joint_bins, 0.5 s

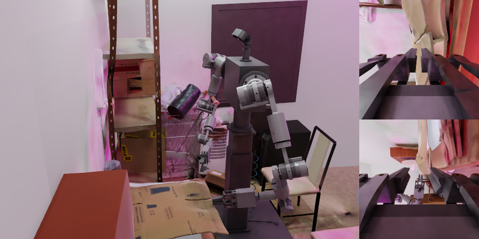R joints 103 -87 -145 -58 6 -32 103, 194 68 121, 33 94 -4, -5 -2 -100, 40. L joints 105 72 2 -58 88 103 -59, 183 405 100, 98 -16 -15, -15 3 -99, 8. Camera 514 1774 1060, -10 -93 -34, -99 11 0

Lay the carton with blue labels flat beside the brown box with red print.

128 128 128 128 128 128 128 143 129 125 128 121 131 130 132 9
